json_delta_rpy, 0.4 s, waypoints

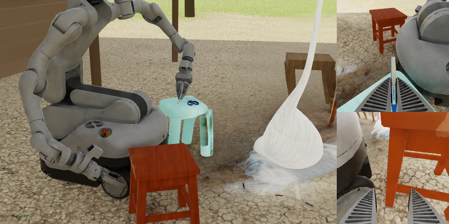R 259 -346 191, 57 56 -60, 70 -72 1, 75. L 332 316 391, 7 -75 -66, -99 -12 3, 9. Camera 971 -1676 1060, -32 88 -34, 94 34 0

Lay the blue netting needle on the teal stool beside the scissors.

{"right": {"position": {"x": 0.1, "y": -0.3, "z": 0.1}, "rotation": {"roll": 0.0, "pitch": 0.0, "yaw": -0.1}, "grip": 0.63}, "left": {"position": {"x": -39.5, "y": 90.6, "z": 5.7}, "rotation": {"roll": 2.2, "pitch": -1.2, "yaw": 0.1}, "grip": 0.03}}
